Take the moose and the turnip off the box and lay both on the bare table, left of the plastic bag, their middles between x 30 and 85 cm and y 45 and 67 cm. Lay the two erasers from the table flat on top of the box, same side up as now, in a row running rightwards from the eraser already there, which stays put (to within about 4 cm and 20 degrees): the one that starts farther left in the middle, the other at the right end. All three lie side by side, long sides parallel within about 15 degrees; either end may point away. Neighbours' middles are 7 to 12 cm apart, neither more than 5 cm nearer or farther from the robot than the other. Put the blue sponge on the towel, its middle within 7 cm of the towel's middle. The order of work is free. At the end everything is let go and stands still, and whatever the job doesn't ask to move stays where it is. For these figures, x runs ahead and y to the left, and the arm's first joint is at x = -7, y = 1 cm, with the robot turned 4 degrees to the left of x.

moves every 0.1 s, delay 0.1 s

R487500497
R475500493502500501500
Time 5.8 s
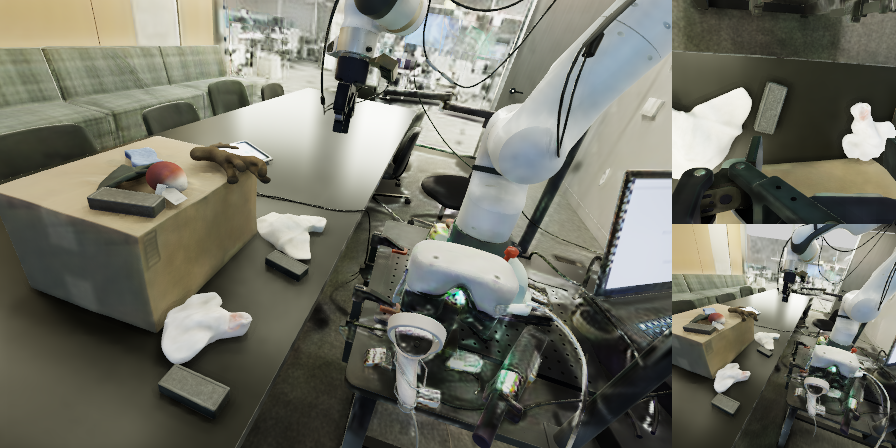C531 R510557447495597475477475406089e608453400

R460501490
R450501489503501502500
R445501489503501501500
R443502491503501501500
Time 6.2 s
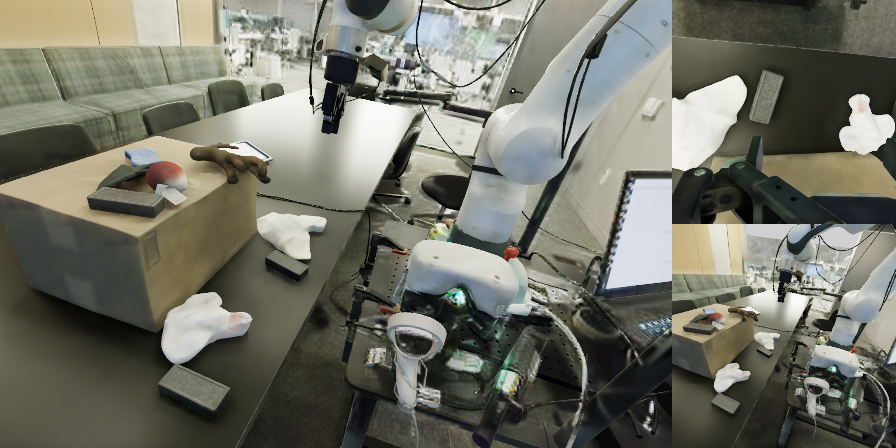C531 R502558444494597478478477405089e604452402

R443503491504502501500
R442504492504502502500
R442504491504502502500
R442504491503502502500
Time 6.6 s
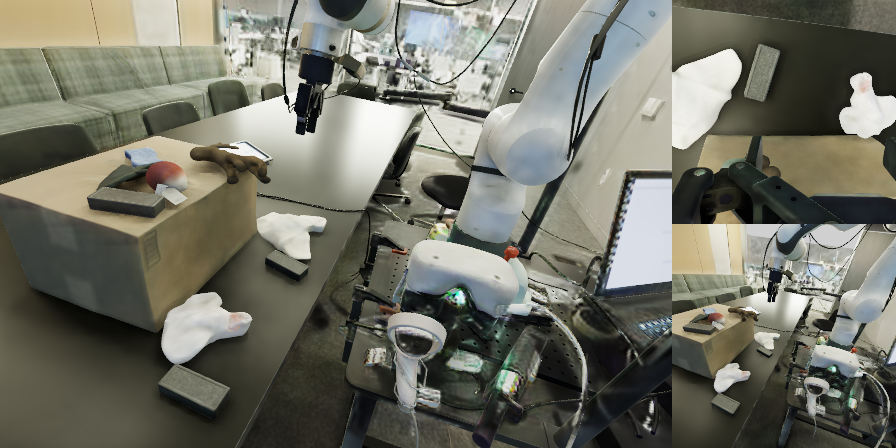C531 R488559440493598482479481404089e594451403

R443504491503502502500
R442504491503502502500
R442504490504501502500
R441504490504501503500
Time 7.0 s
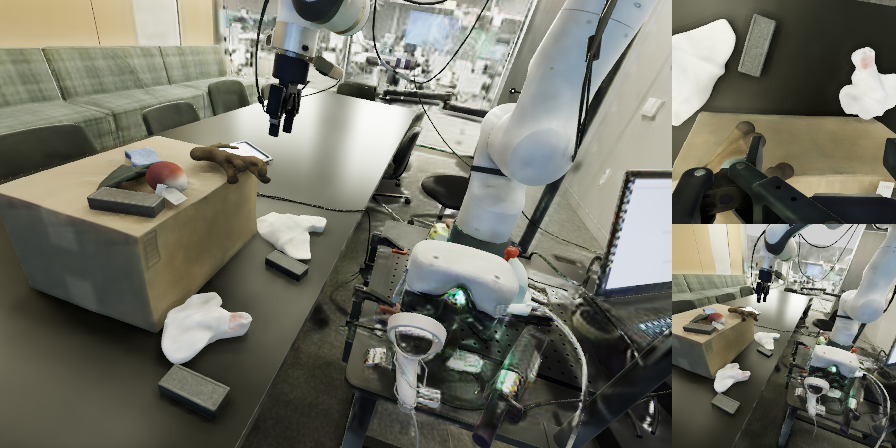C531 R474561437491599487479485403089e583451405

R441504490504501503500
R441505490504502503500
R442505491504502502500
R442505491505502502500
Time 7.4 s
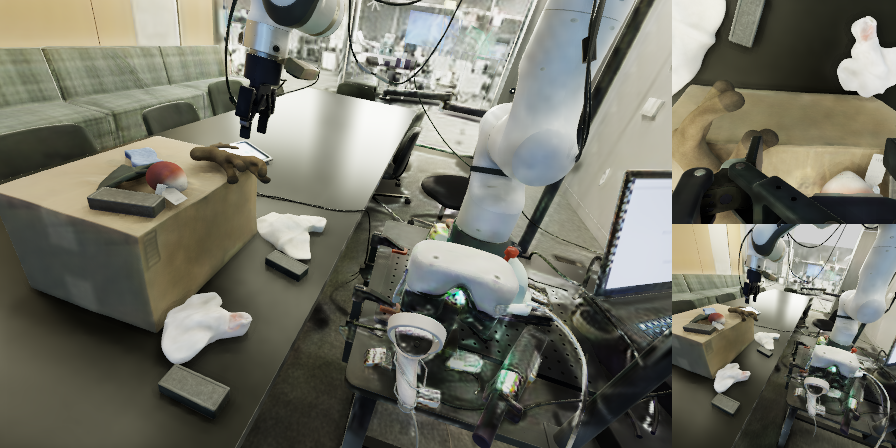C531 R457562432488599491479488403089e571453405

R442505492505501502500
R442505493506501502500
R442506493506501502500
R441507494506501502500
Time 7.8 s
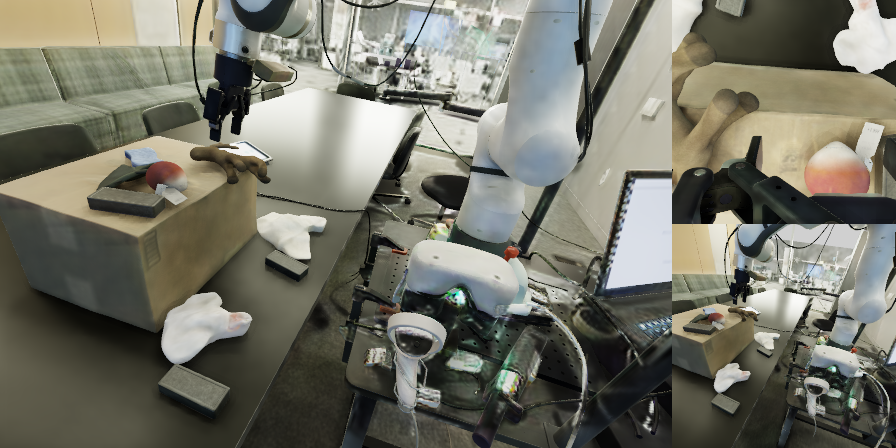C531 R445564428487599494479491403089e562456405

R441508494506501502500
R442510494506501502500
R446511495506501502500
R452511496505501502500
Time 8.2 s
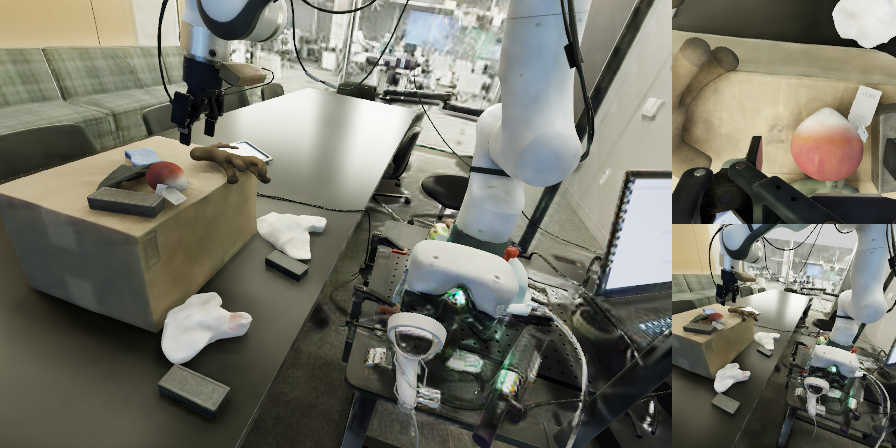C531 R431567425485599498479495402089e551460404

R458509498504501502500
R467506501504501502500
R472505502503501501500
R477504502503500501500
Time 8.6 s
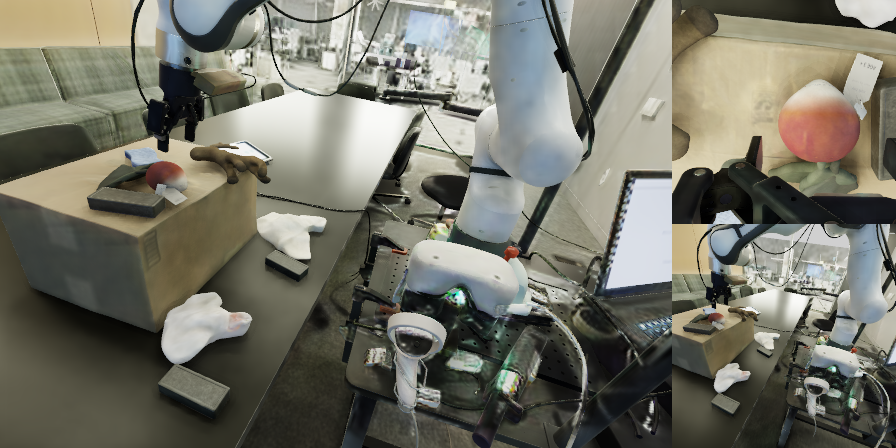C531 R422570423484599501479497402089e543465404

R479504502
R482504501
R483504501
R484503501503501501500
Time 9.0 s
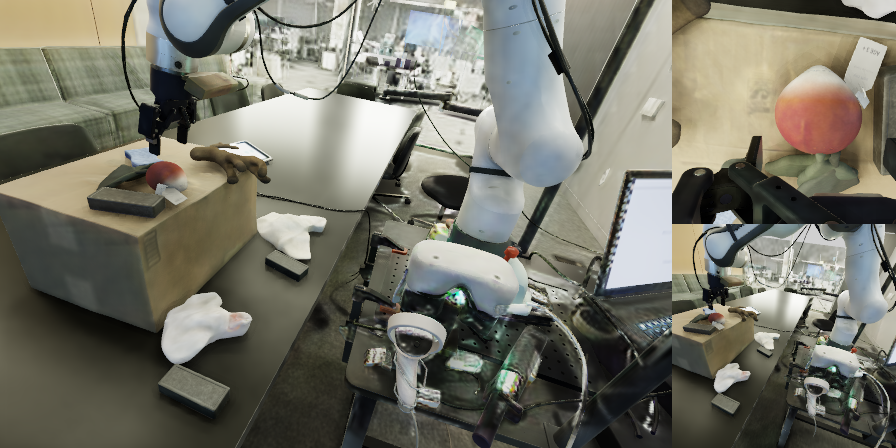C531 R418572423484599501479498402089e540468404

R484503501503501501500
R486502501503501501500
R488500501
R490499503
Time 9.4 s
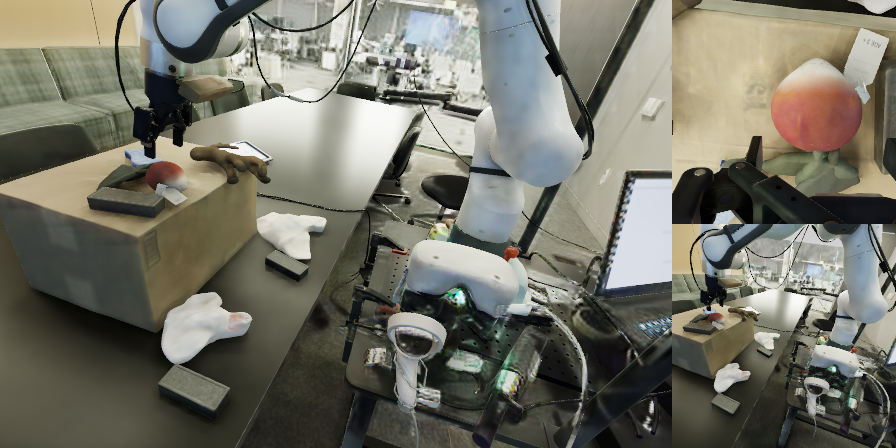C531 R415574422484599502479499402089e537470403

R491497503
R492497503
R493497503
R496499502
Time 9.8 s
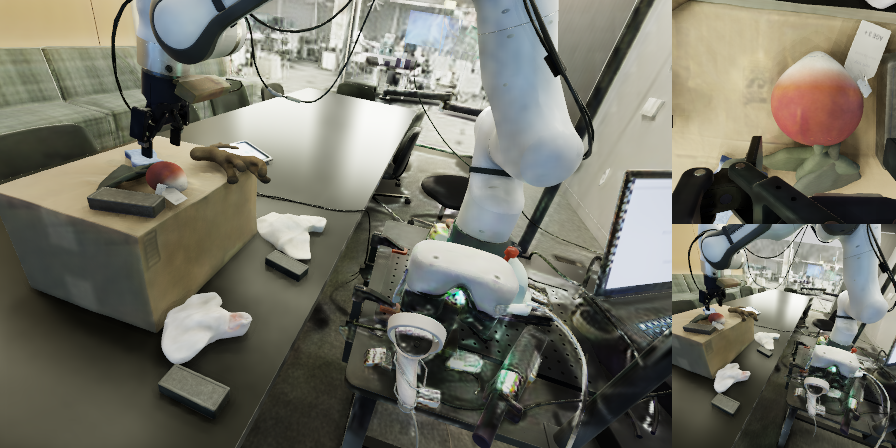C531 R414574423484599504478500402089e537470403

R498500501
hold
hold
hold
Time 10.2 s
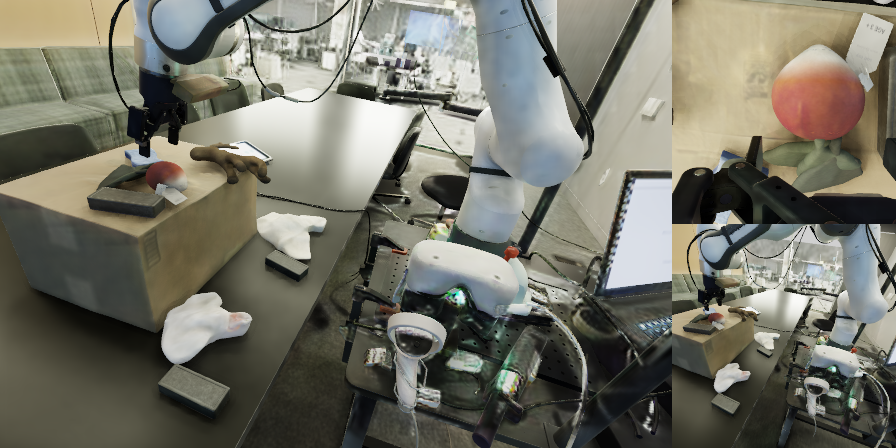C531 R413574423483599504478500402089e536471403

hold
R506509497
R511518494500499500500
R511525494
R510529496
R507527498
R505523499
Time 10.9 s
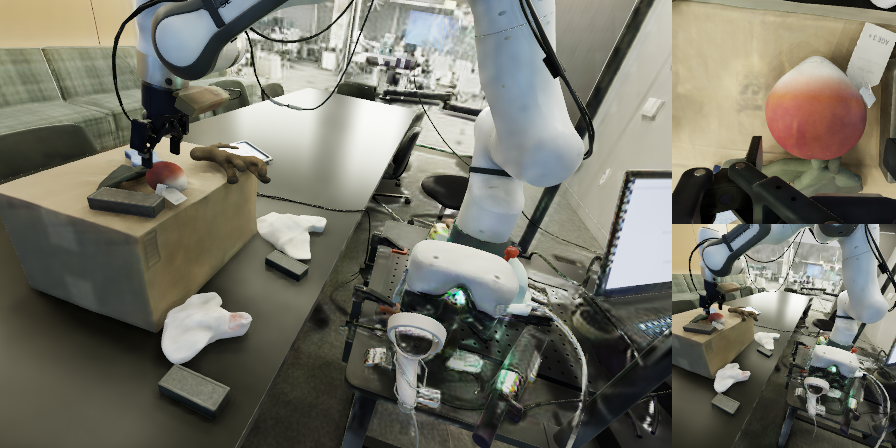C531 R414581422484599504479501402089e535472403

R503521500
R503519500
R504519499
R505519499
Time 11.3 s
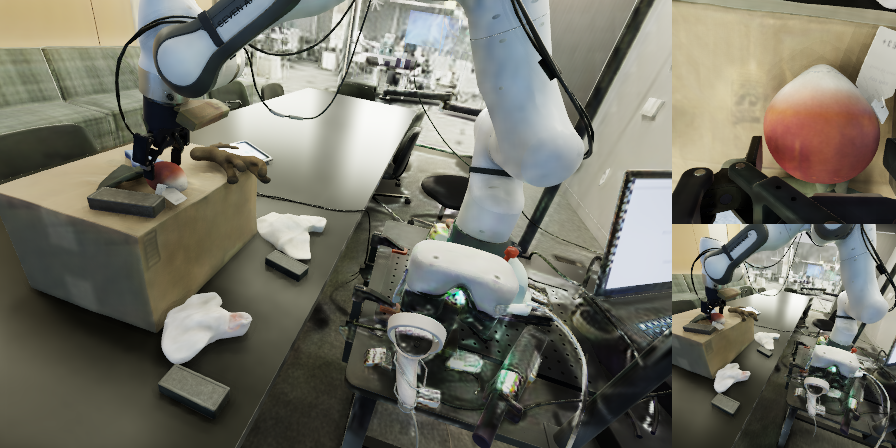C531 R414586422484599505479501402089e533474403

R505514499
R506509499
R505504499
R506501499
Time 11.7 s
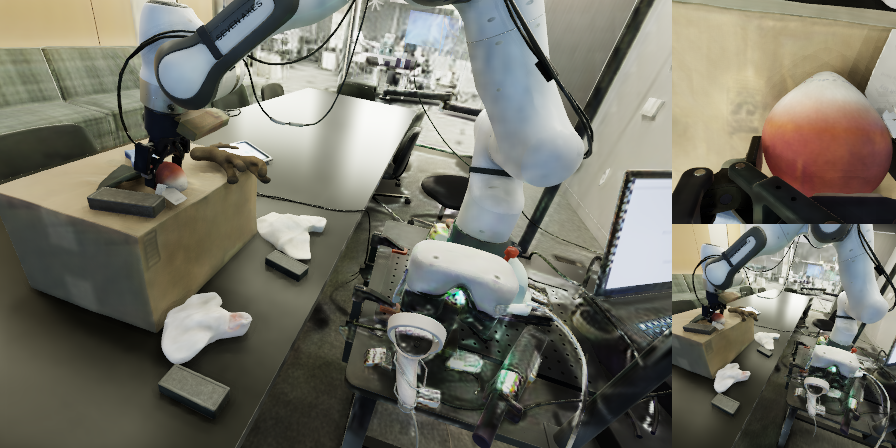C531 R414590422484599505479502402089e531476403

R506500498498499501460
R506500498498499501460
R506500498498499500460
R506499498498499500460
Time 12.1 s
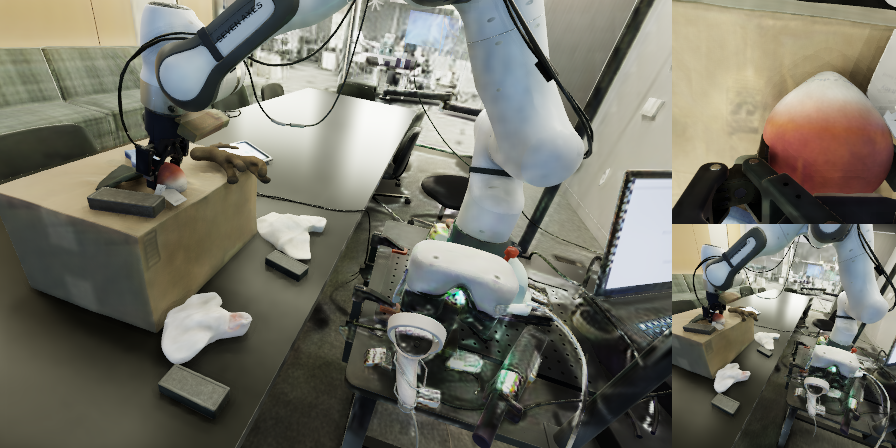C531 R414591422483598505479501402075e531475403

R506500498498499500460
R505500498498499500460
R504500498499499499460
R503500498
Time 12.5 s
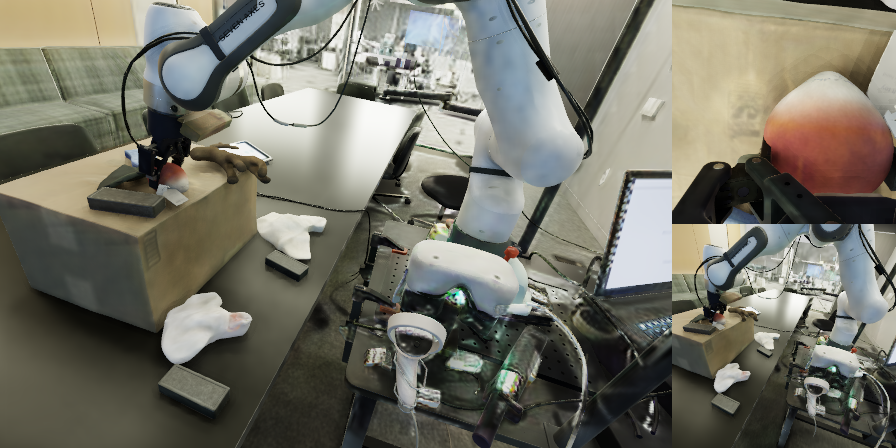C531 R415590422483598504480500402074e532475403

R501500498
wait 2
R500491499
R500482499
R498471493
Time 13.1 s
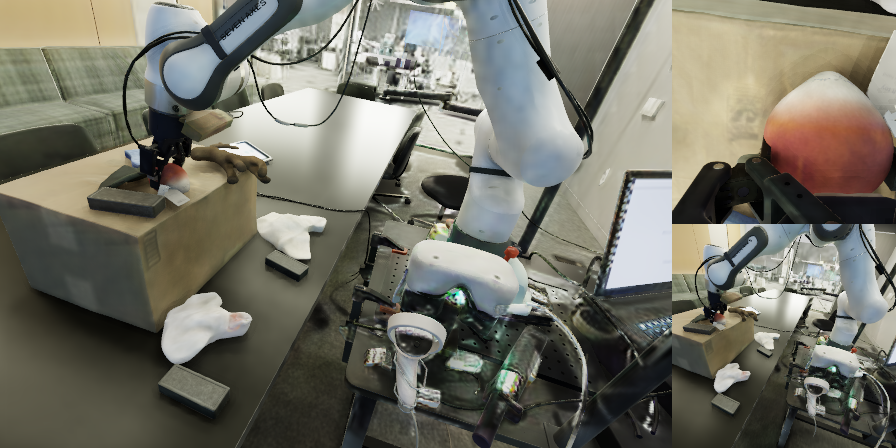C531 R415590421483599504480500402074e533474403

R495461487
R493462481
R491467478501500501490
R492479484
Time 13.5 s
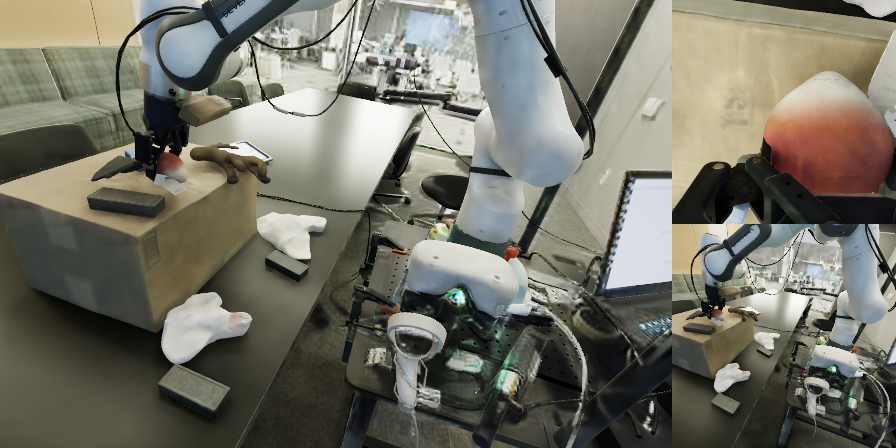C531 R415580417483599502482499402073e535471402

R493489492
R494496500
R495498504502502499490
R495498505502502499490
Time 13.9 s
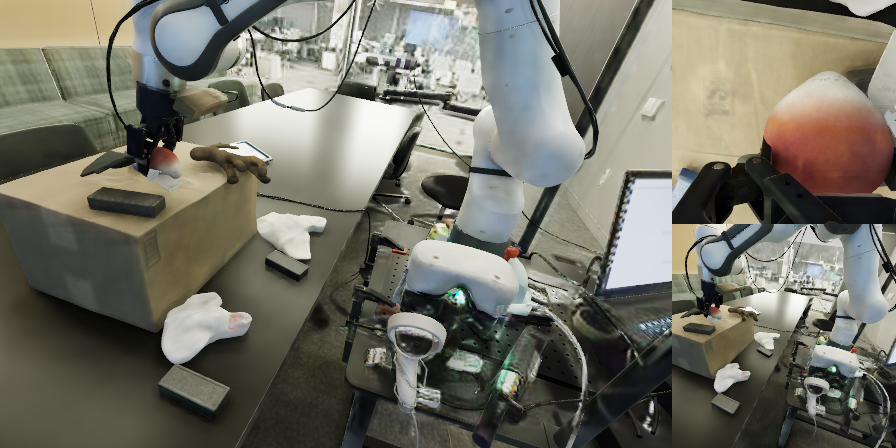C531 R415578413483598501483498401073e537470401

R494497505
R493498505
R494500504
R496502502
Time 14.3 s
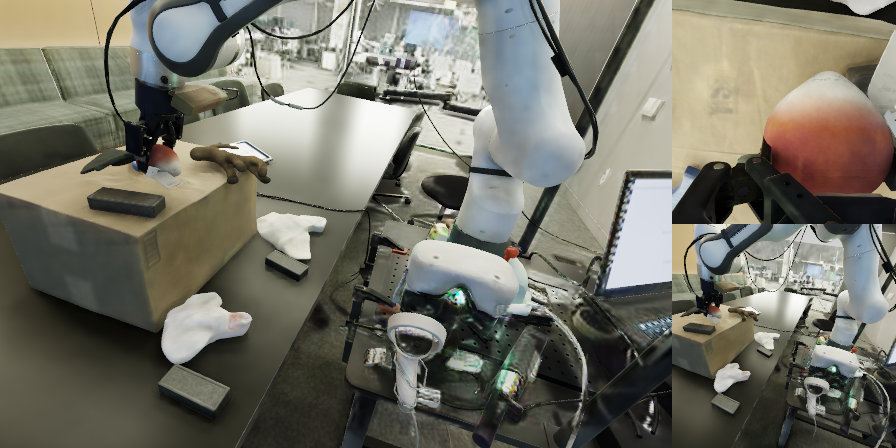C531 R414577414483599502481499402073e537470401

R497503500
R499502500
hold
hold
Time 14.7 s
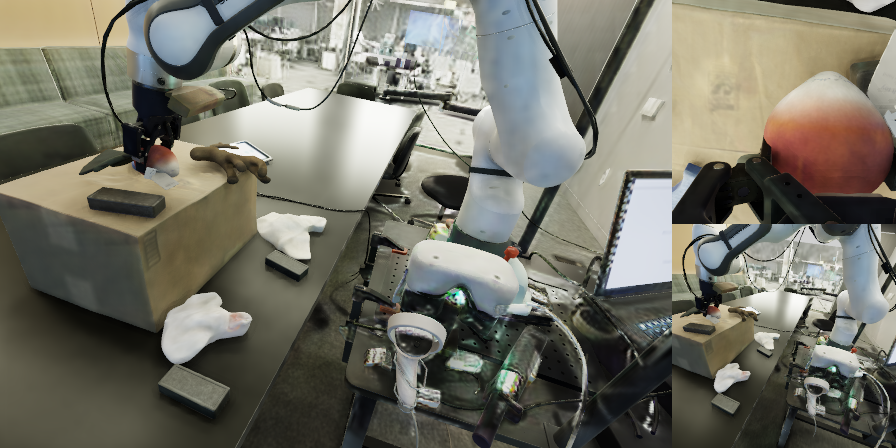C531 R413578415483599504481500402073e535471401

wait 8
R499495487
R496490475
R493488461
R491488453500499501490
R490489450
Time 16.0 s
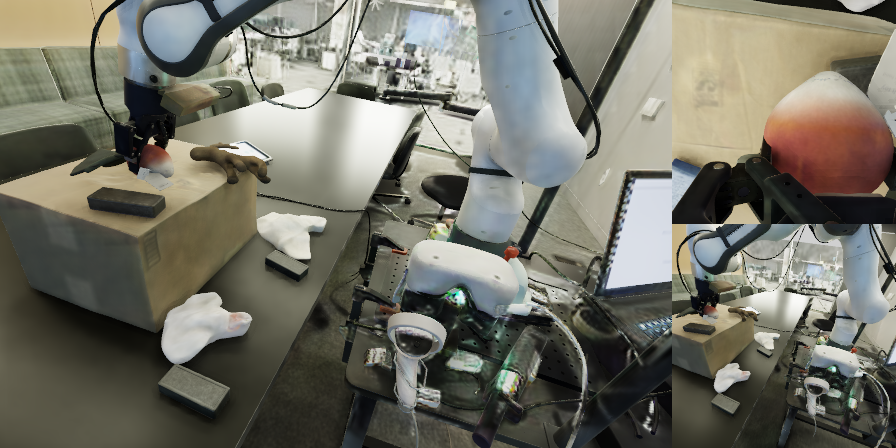C531 R412575406483599503482500402073e535471399

R493494465
R492498466500499500490
R491502466
R488505459500499500490
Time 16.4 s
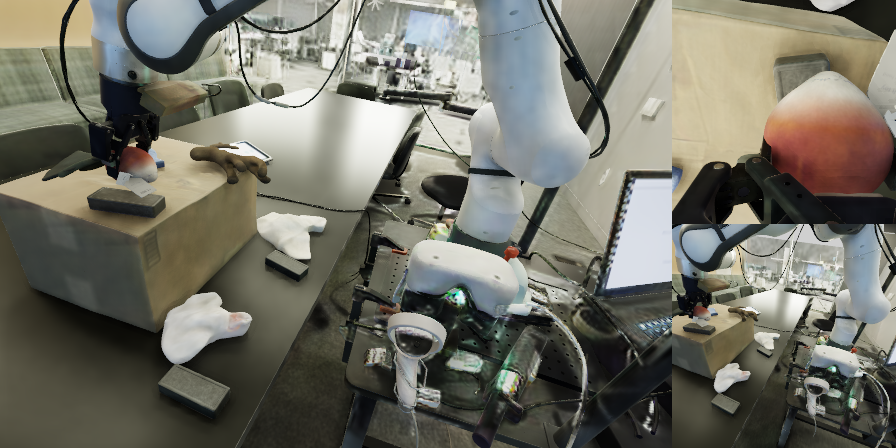C531 R410573396483598503484501401073e535471395

R489507467
R487512464500499500490
R486515463
R484517459499499500490
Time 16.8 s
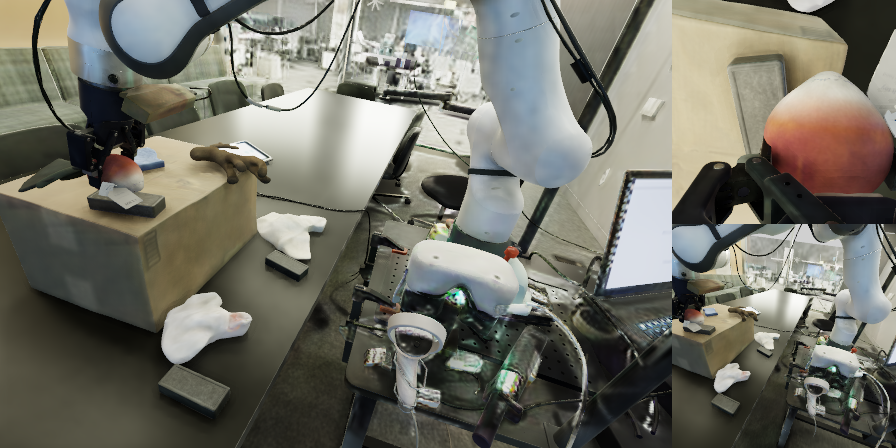C531 R409574384483598503485501401073e534473392

R486515467
R486519467500499500490
R486523467
R486527462500499500490
